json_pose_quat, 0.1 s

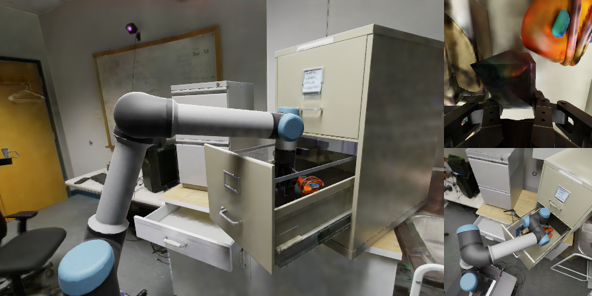R 550 -322 247, -10 5 -99, -47 -88 0, 34. Camera -202 -540 591, 82 52 -22, 52 -85 -5
{"arm": {"position": [0.550, -0.322, 0.247], "rotation": [0.012, -0.969, 0.242, 0.052], "gripper": 0.034}}

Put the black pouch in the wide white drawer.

{"arm": {"position": [0.532, -0.311, 0.310], "rotation": [0.007, -0.968, 0.251, 0.027], "gripper": 0.000}}
